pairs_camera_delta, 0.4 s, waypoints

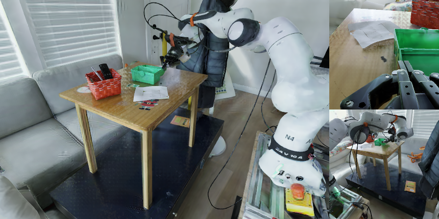R -3 -228 986, -44 71 -54, -89 -28 37, 4. Camera 369, 0 -86 -52

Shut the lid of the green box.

position x=+4 y=-11 z=-16 rotation rx=+20.3 ry=+5.6 rz=-9.0 grip=-4
